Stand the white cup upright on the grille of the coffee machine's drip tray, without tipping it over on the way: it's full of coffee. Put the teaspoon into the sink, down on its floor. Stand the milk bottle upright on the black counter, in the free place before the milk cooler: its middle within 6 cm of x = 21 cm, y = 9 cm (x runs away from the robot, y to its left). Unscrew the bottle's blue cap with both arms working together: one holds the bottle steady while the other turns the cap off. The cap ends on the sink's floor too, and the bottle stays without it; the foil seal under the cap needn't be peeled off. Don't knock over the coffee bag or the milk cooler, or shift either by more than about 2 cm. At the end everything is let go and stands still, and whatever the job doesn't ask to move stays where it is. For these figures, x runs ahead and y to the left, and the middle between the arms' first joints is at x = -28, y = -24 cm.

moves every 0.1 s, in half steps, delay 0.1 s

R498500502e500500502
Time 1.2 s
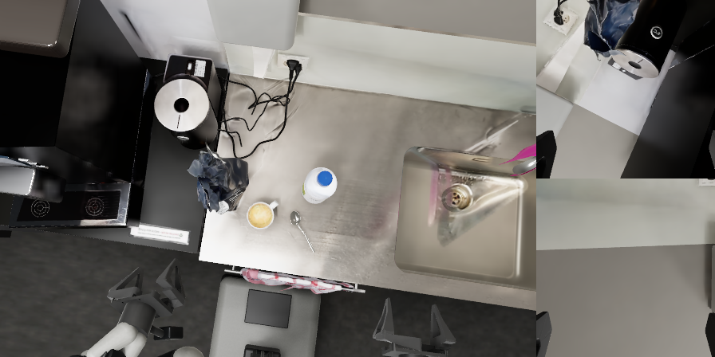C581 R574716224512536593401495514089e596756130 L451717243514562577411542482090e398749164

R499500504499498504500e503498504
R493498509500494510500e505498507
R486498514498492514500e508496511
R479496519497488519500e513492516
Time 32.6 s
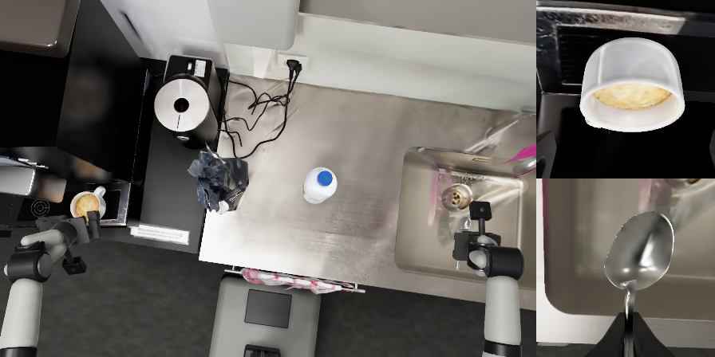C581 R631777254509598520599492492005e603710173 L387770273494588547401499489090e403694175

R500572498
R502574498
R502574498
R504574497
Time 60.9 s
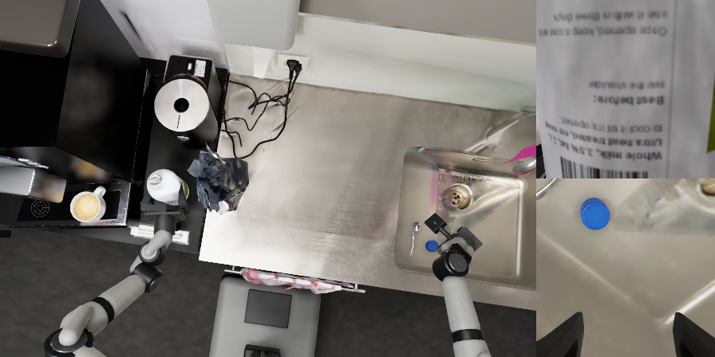C581 R643815252530595507572473564051e605729173 L436792297497521598400499497074e408718200

hold
L500502500500500500518
L500502500500500500518
L502502500500500500514
L508498499
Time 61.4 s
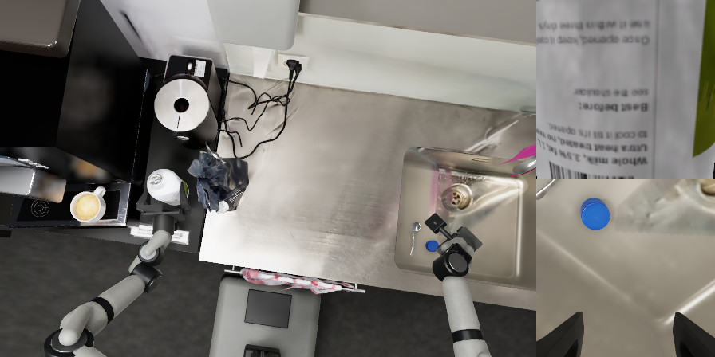C581 R643815252530595507572473564051e605729173 L435792297496521598400499496089e408718200

L508496501
L506496501
L506498501
L505496491
L505494481
L503492467
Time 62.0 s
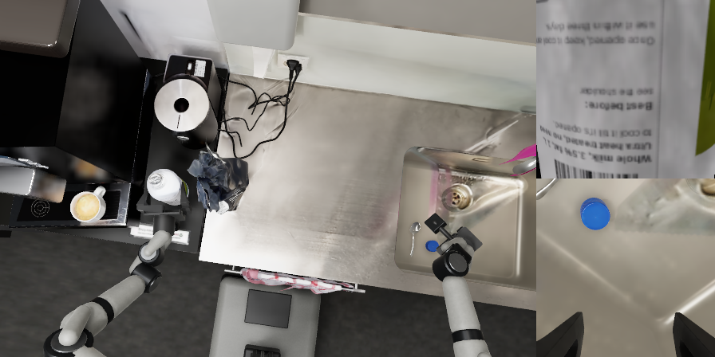C581 R643815252530595507572473564052e605729173 L436792296496521598400499497090e407718200

L498488462
L498478458
L498474458
L496478476
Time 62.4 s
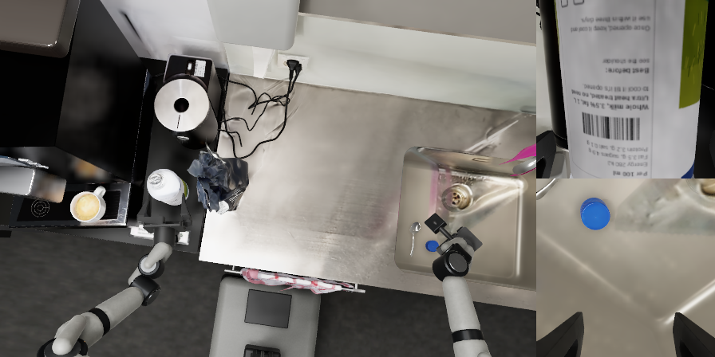C581 R643815252530595507572473564052e605729173 L436791288497522598400499497090e406714196

L496472476
L501462465
L500462464
L494464475
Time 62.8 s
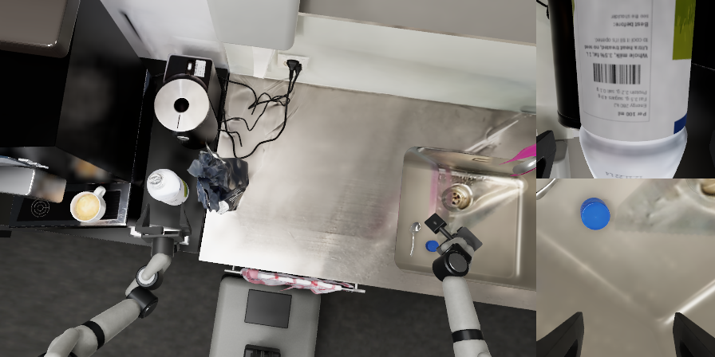C581 R643815252530595507572473564052e605729173 L436785281497521598400499497090e405710190

L496480486
L499494494
L502500498
hold
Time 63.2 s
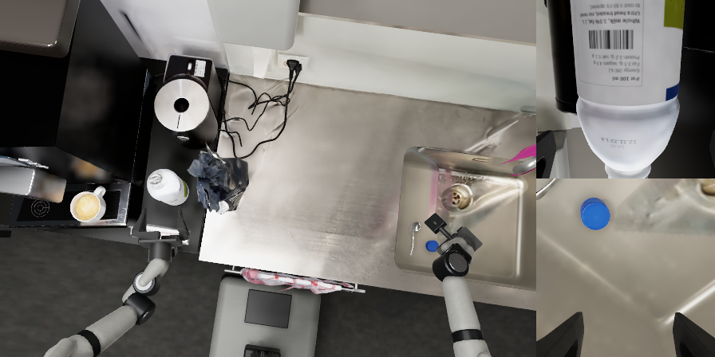C581 R643815252530595507572473564052e605729173 L436782279496520598400499496090e404707187

hold
hold
hold
hold
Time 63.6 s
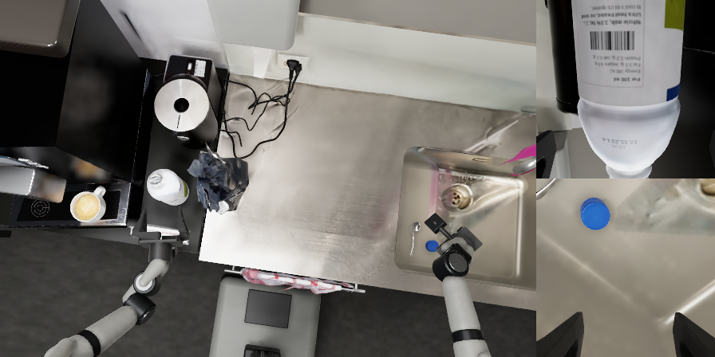C581 R643815252530595507572473564052e605729173 L436782279496521598400499496090e404707187

hold
hold
hold
hold
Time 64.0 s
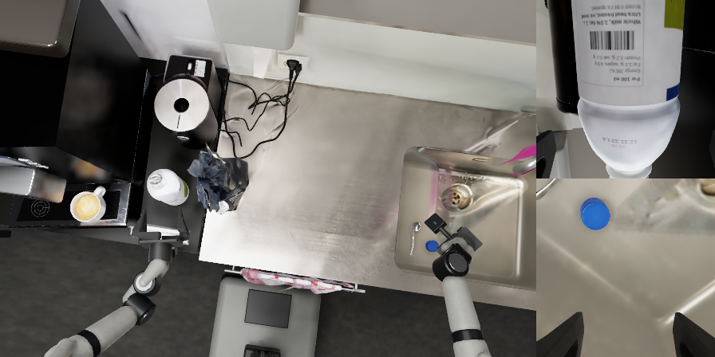C581 R643815252530595507572473564052e605729173 L436782279496521598400499496090e404707187

hold
hold
hold
hold
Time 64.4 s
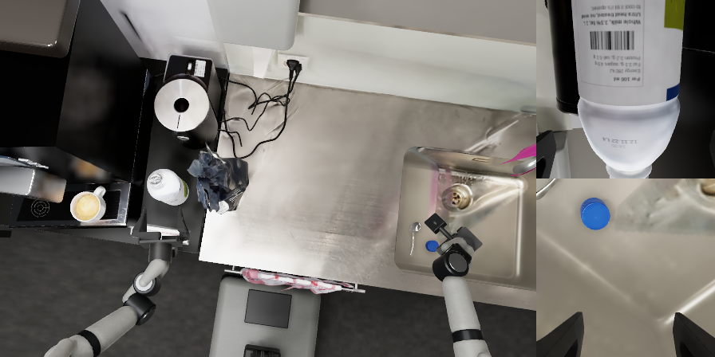C581 R643815252530595507572473564052e605729173 L436782279496521598400499496090e404707187

done
